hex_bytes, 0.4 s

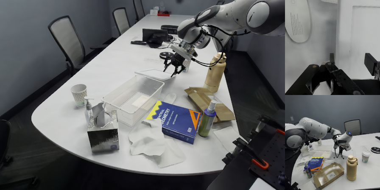R 176 498 954, -49 87 -12, -76 -35 54, 56. Camera 606, 1 57 82, 100 -2 0

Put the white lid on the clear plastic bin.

8047BD8908008008005D4
